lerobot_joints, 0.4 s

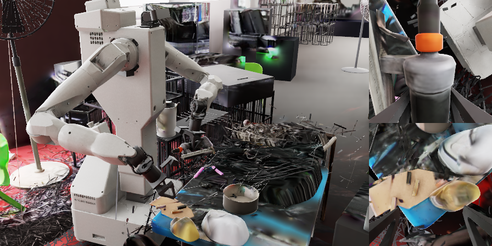R joints 37 -49 -28 107 -11 -28 59, 391 -497 642, 42 42 -81, 71 -70 1, 89. L joints 52 30 -84 -115 -20 47 79, 337 -76 644, -12 -17 -98, -82 57 0, 47. Camera 889 -1653 1381, -33 88 -34, 94 35 0
{"right_j1.pos": 37.3, "right_j2.pos": -49.2, "right_j3.pos": -27.9, "right_j4.pos": 106.6, "right_j5.pos": -10.6, "right_j6.pos": -27.6, "right_j7.pos": 58.8, "right_grip.pos": 99, "left_j1.pos": 51.6, "left_j2.pos": 29.8, "left_j3.pos": -84.3, "left_j4.pos": -114.6, "left_j5.pos": -20.5, "left_j6.pos": 46.6, "left_j7.pos": 79.1, "left_grip.pos": 52}

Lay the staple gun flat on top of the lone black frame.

{"right_j1.pos": 37.4, "right_j2.pos": -49.0, "right_j3.pos": -28.3, "right_j4.pos": 106.9, "right_j5.pos": -10.6, "right_j6.pos": -27.6, "right_j7.pos": 58.6, "right_grip.pos": 99, "left_j1.pos": 49.6, "left_j2.pos": 38.5, "left_j3.pos": -82.8, "left_j4.pos": -119.5, "left_j5.pos": -19.3, "left_j6.pos": 45.6, "left_j7.pos": 77.7, "left_grip.pos": 1}
